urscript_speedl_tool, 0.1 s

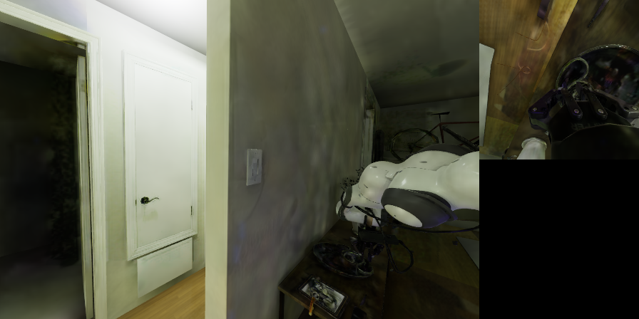R 637 526 788, 5 100 6, -96 3 28, 29. Camera 612, 0 5 100, 100 -2 0

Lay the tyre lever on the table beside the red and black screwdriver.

speedl(in_tool([-0.009, -0.010, 0.003, 0.16, -0.01, -0.74]), a=5)
rq_move(154)
